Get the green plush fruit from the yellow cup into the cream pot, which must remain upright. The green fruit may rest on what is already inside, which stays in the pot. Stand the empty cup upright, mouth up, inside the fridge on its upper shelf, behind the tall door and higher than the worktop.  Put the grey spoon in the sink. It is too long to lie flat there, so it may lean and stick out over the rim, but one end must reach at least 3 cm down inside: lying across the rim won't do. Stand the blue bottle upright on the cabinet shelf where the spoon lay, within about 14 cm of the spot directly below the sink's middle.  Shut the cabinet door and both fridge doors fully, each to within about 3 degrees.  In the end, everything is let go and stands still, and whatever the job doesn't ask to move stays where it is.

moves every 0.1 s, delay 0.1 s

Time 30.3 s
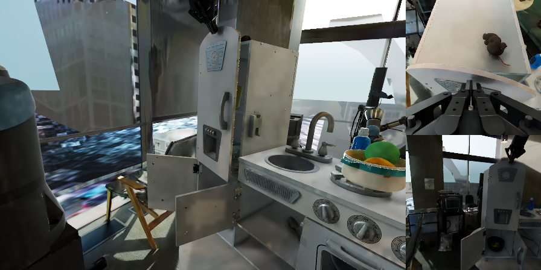C514 R512453429552574542564500423001

R517500498503503497499
R515500497502502498499
R511501498501502498499
R507501500
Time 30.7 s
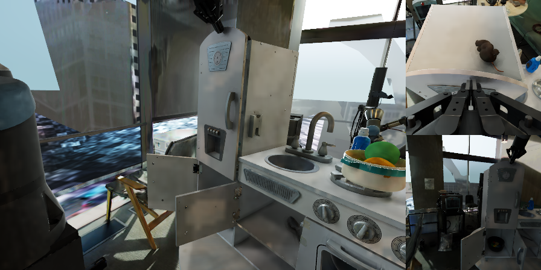C514 R517452428556571543561500421001

R504502502
R503501502
R503501502
R503499502
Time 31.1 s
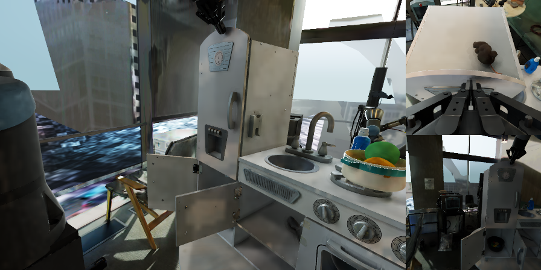C514 R519453429557571542560499420001

R502499501
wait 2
R498498498
R496497496
R494497495
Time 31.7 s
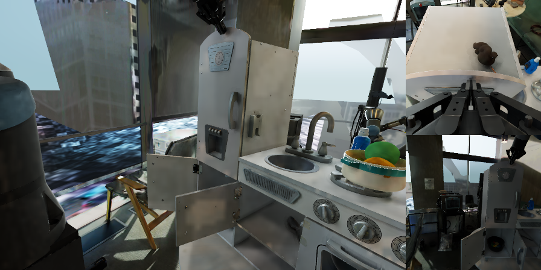C514 R519453429557571542560499420001

R495498496
R494494495500500500540
R493490494500500500540
R491486493501500500540
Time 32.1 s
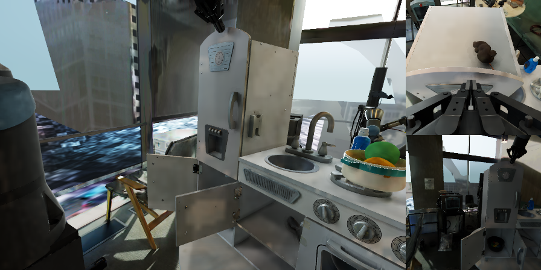C514 R517452427557571542560499420008

R491485493501500500540
R494489496501500500540
R497494498500500500540
R499498500500500500533
